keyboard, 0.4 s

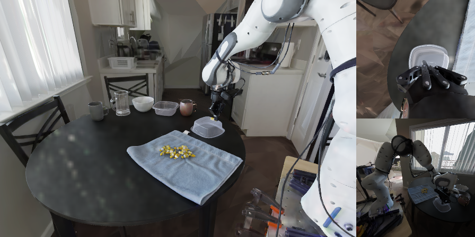R 220 418 961, 2 100 0, -75 2 -66, 1. Camera 496, 0 40 92, 100 -1 0

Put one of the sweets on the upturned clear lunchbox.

> a1 r1 x1
